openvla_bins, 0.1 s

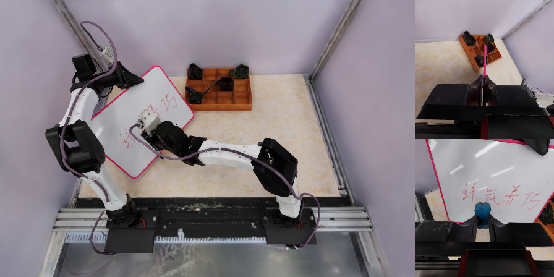R -220 -10 779, -77 -32 55, 55 -76 33, 26. L -279 -244 836, 73 -45 51, 61 11 -78, 6. Camera 860, -3 -49 -87

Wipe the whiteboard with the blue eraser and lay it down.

128 128 128 128 128 128 10 128 128 128 128 128 128 0
